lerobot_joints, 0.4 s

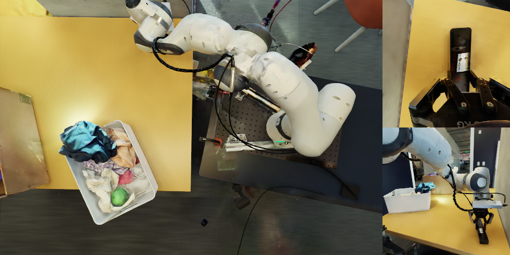R joints -20 68 -5 -58 -3 119 -44, 669 -309 24, -16 -7 -98, -42 91 0, 45. Camera 392 170 1122, 2 -7 -100, -97 -23 0
{"j1.pos": -19.8, "j2.pos": 68.4, "j3.pos": -4.9, "j4.pos": -57.8, "j5.pos": -3.3, "j6.pos": 119.4, "j7.pos": -44.4, "grip.pos": 51}

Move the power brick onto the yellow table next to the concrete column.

{"j1.pos": -19.9, "j2.pos": 68.4, "j3.pos": -4.8, "j4.pos": -58.1, "j5.pos": -3.3, "j6.pos": 119.7, "j7.pos": -44.5, "grip.pos": 85}
